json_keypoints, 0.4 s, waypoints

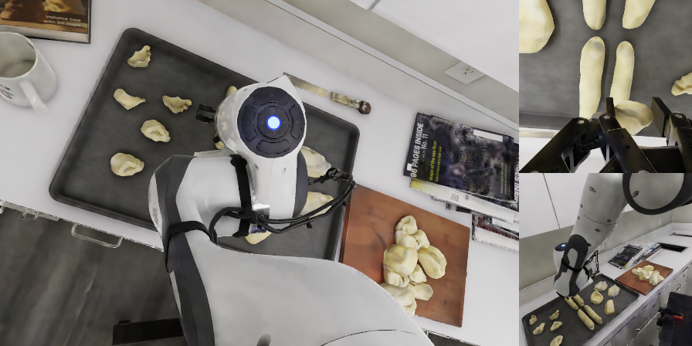R 674 39 110, 33 -12 -93, 26 96 -3, 41. Camera 449 200 724, 19 -32 -93, -7 -95 32
{"arm": {"points": [634.0, 53.7, 222.4, 666.1, 9.6, 111.3, 682.1, 67.9, 109.2]}}

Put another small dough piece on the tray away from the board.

{"arm": {"points": [717.7, 165.8, 196.3, 757.7, 125.3, 90.2, 761.8, 144.7, 86.3]}}
